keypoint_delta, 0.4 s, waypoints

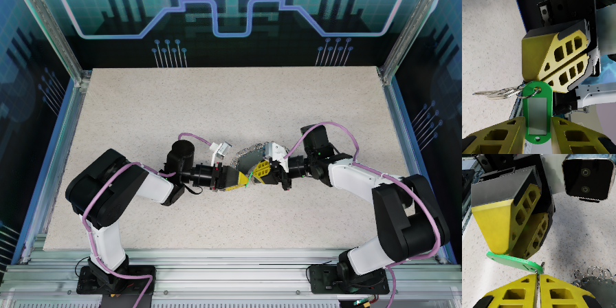R 66 821 416, -92 40 3, 4 2 100, 3. L 29 822 392, 99 13 -10, 10 -96 -26, 20. Camera 953, -1 86 50, 100 1 0

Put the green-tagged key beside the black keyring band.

R500501499501502505501502496 L500500501502484495499514503
